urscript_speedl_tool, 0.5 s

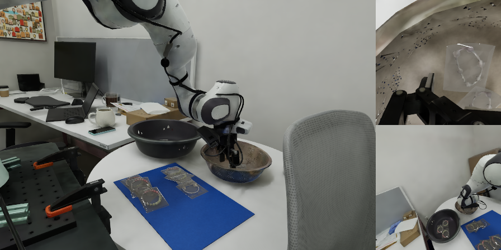R 177 421 806, 12 99 9, -31 -5 95, 88. Camera 447, 2 30 95, 100 -5 0

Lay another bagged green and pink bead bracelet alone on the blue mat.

speedl(in_tool([0.052, -0.019, -0.211, 0.05, 0.03, 0.47]), a=5)
rq_move(1)
